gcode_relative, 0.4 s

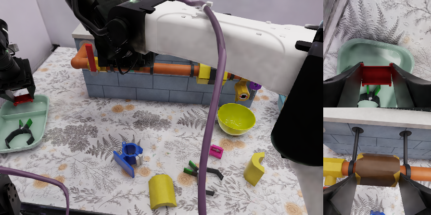R 353 124 229, 88 9 -47, 12 -99 3, 71. L 357 478 54, 37 23 -90, 54 -84 0, 48. Camera -113 2 519, 72 5 -69, 11 -99 4

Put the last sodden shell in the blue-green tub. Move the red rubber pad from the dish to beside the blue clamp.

T1 G91 G1 X-59.3 Y-28.9 Z9.4 A-0.2 B0.1 C-1.0 S30.9
T2 G91 G1 X-78.1 Y-63.7 Z23.2 A3.9 B-6.9 C-11.5 S6.4
